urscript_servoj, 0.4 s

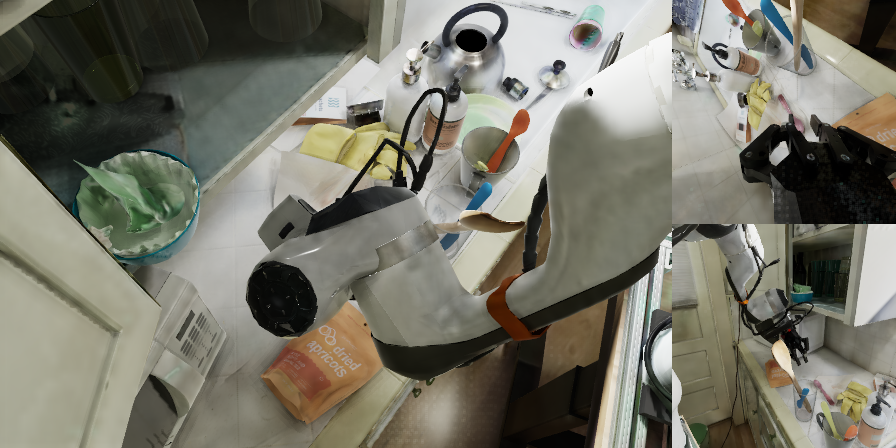R joints 9 16 8 -122 -42 117 24, 525 25 145, -3 -60 -80, -33 76 -56, 36. Camera 432 353 870, 17 -42 -89, -93 -36 0
servoj([0.1554, 0.2741, 0.1382, -2.1215, -0.7313, 2.0440, 0.4267])
rq_move(151)

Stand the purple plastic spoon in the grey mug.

servoj([0.0917, 0.4632, 0.1249, -1.9871, -0.8128, 2.0627, 0.0316])
